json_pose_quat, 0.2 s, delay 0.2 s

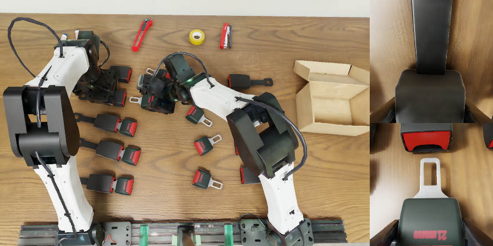R 403 110 21, 9 68 -73, 99 -14 -1, 50. L 417 234 19, -3 -17 -99, 99 -13 0, 49. Camera 60 28 788, 33 -4 -94, -2 -100 3
{"right": {"position": [0.403, 0.110, 0.021], "rotation": [0.247, -0.703, -0.607, -0.274], "gripper": 0.050}, "left": {"position": [0.417, 0.234, 0.019], "rotation": [0.054, 0.749, 0.658, -0.065], "gripper": 0.049}}

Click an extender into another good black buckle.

{"right": {"position": [0.403, 0.132, 0.023], "rotation": [0.253, -0.695, -0.612, -0.278], "gripper": 0.007}, "left": {"gripper": 0.006}}
